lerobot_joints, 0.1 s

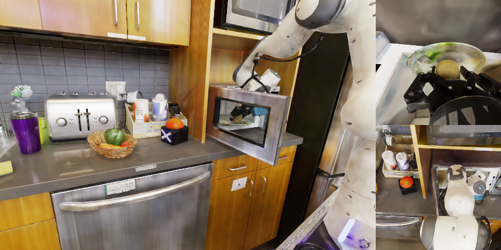R joints -20 24 -1 -116 70 170 -82, 643 -286 79, 61 -5 -79, 9 100 0, 77. Camera -33 616 349, 75 -60 -28, -61 -79 5
{"j1.pos": -19.7, "j2.pos": 24.0, "j3.pos": -1.3, "j4.pos": -115.9, "j5.pos": 69.8, "j6.pos": 170.1, "j7.pos": -82.1, "grip.pos": 89}

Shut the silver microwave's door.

{"j1.pos": -19.1, "j2.pos": 19.6, "j3.pos": -2.5, "j4.pos": -119.2, "j5.pos": 67.8, "j6.pos": 169.2, "j7.pos": -80.3, "grip.pos": 100}
